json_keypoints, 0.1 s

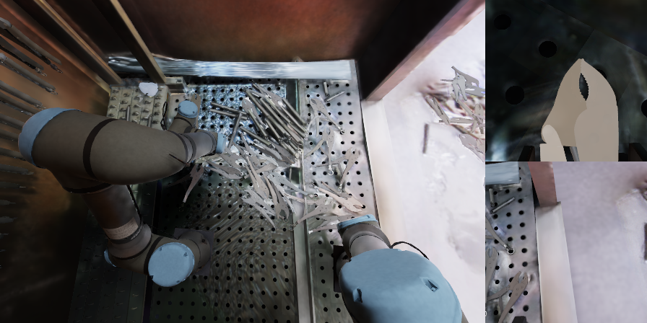R 375 -548 549, 48 -1 -88, 0 -100 1, 87. L 446 462 12, -27 33 -91, 77 63 0, 71. Camera 171 93 985, 24 6 -97, 10 -99 -4
{"right": {"points": [317.9, -546.8, 654.2, 375.0, -494.6, 548.0, 375.2, -601.6, 549.4]}, "left": {"points": [478.2, 423.0, 120.3, 481.0, 490.6, 11.4, 410.9, 433.3, 11.6]}}

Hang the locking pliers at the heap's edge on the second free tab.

{"left": {"points": [489.6, 415.8, 120.1, 487.2, 483.6, 11.1, 421.5, 421.1, 11.5]}}
